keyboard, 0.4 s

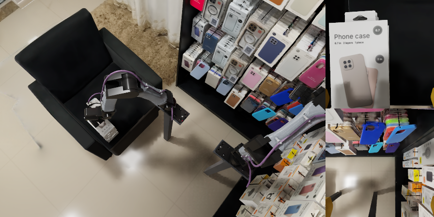R 572 860 333, 31 88 35, 77 -2 -64, 93. L -346 1261 412, -36 90 26, 69 8 72, 93. Camera 1473, 0 94 34, 100 0 0

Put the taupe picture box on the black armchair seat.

L> a1 f14 s1
